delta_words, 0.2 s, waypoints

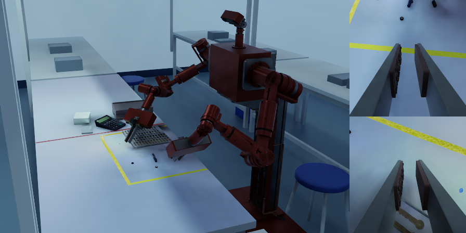R -237 794 1826, -42 67 -61, -81 3 58, 14. L 10 722 1473, -34 71 62, 88 0 47, 15. Camera 839, 0 34 94, 100 0 0

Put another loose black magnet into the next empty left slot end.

R left 6 down 2 near 62 cw 1 open 1 L right 0 open 1
